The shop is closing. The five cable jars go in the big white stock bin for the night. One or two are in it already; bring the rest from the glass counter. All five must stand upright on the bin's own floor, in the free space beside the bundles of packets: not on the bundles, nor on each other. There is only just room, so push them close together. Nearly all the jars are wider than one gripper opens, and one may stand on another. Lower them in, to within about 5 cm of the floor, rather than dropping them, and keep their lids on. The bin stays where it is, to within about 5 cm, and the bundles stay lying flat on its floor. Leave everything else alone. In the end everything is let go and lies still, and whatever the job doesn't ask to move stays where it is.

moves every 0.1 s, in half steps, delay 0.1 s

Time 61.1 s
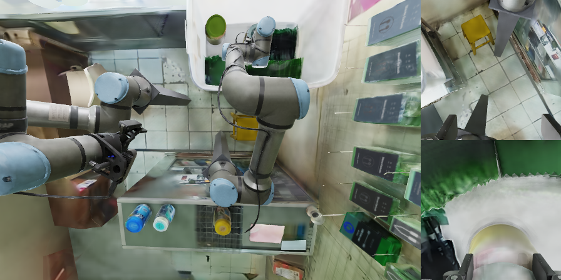C602 R546780340501600505403500523065 L431631222518598491454500411087

R509500530
R509500530
R506500520
R505500518
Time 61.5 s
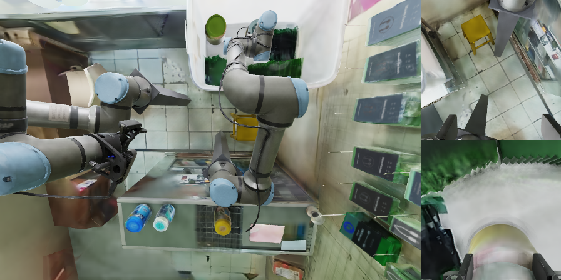C602 R547780346501600505403500523065 L431631222518598491454500411087

R506500516
R508500521
R507502518
R506502516
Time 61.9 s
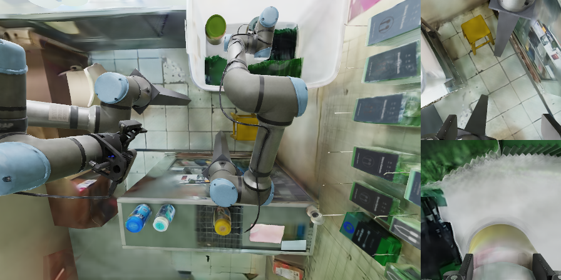C602 R548780349501600505403500523065 L431631222518598491454500411087

R505500513
R505500513
R505500513
R506500511
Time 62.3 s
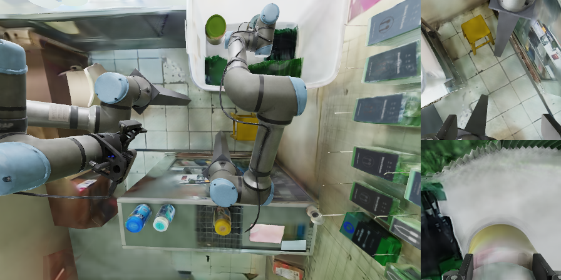C602 R548780352501600505403500523065 L431631222518598491454500411087

R505500509
R505500509
R503500508
R503500508
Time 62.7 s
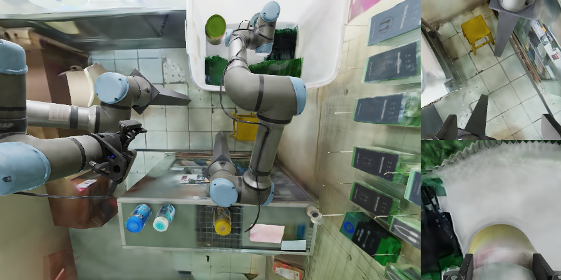C602 R549780354501600505403500523065 L431631222518598491454500411087

R504500506
R503500508
R504500506
R502500505
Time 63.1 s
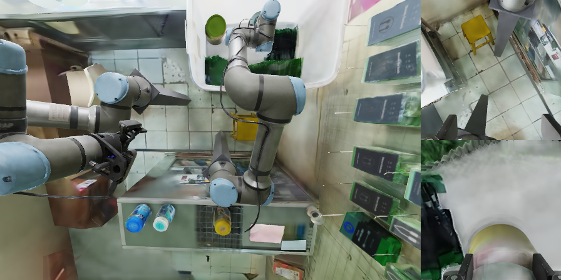C602 R549780355501600505403500523065 L431631222518598491454500411087

R503500503
R503500503
R504502506
R504502506
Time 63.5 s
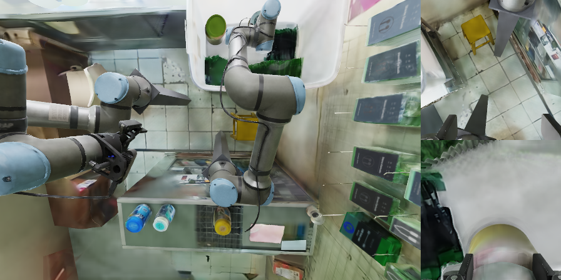C602 R549780356501600505403500523065 L431631222518598491454500411087

R504500506
R503500503
R503500503
R503500503
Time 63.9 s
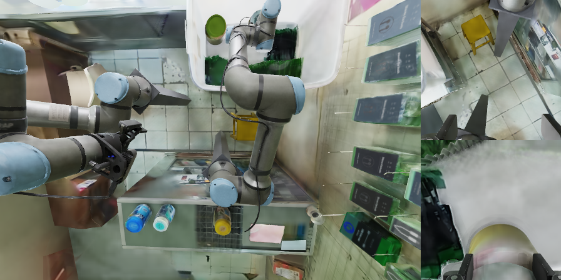C602 R550780357501600505403500523065 L431631222518598491454500411087

R503500503
hold
hold
hold
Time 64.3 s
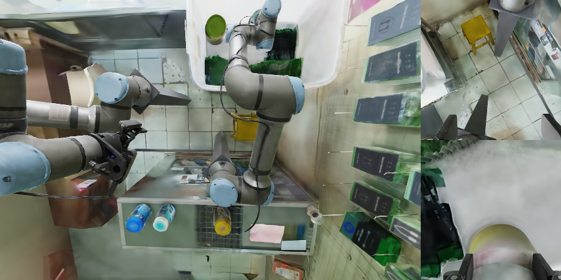C602 R550780357501600505403500523065 L431631222518598491454500411087

hold
R501486494
R498472488
R497428488501500498504
R498392495
R493366491503498499514
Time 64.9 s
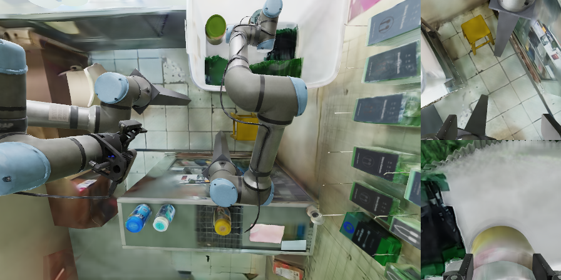C602 R550774355501600504403500523067 L431631222518598491454500411087

R489364484502496501510
R479368469502492501516
R471374457502488501507
R459386439503484499509
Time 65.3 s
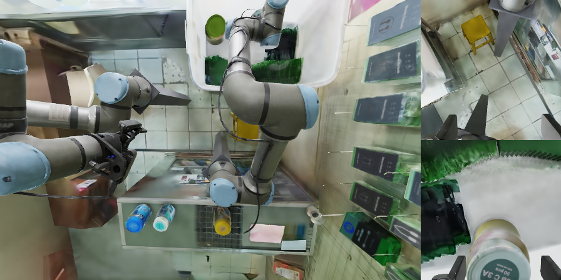C602 R548750351501600505402500520082 L431631222518598491454500411087

R452394429503480499500
R444406417503478499500
R444414413504476500500
R440420407504476500500
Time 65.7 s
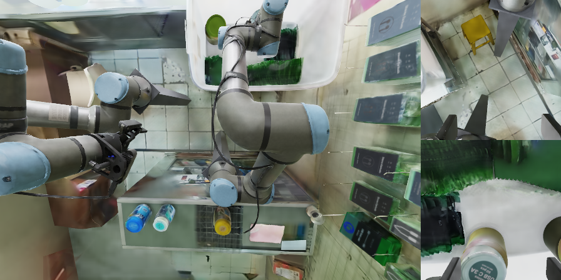C602 R539732337501600506400500507088 L431631222518598491454500411087

R440420407504476500500
R440420407504476502500
R440422407504476502500
R440422407504476502500
